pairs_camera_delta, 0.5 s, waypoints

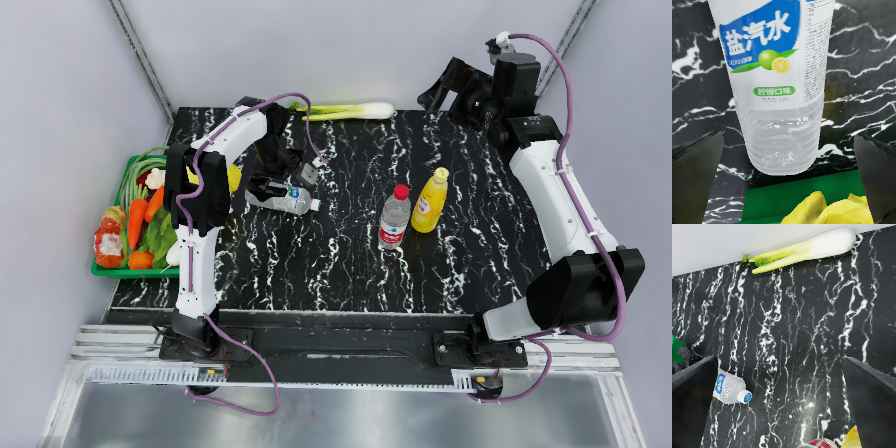R 219 -251 779, -30 -58 76, 87 16 46, 88. L -173 -102 993, 13 57 81, -30 80 -52, 88. Camera 884, 0 -52 -85

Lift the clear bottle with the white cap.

R: position x=+0 y=+0 z=+0 | L: position x=-2 y=+28 z=+58 rotation rx=+3.2 ry=-7.4 rz=+2.2
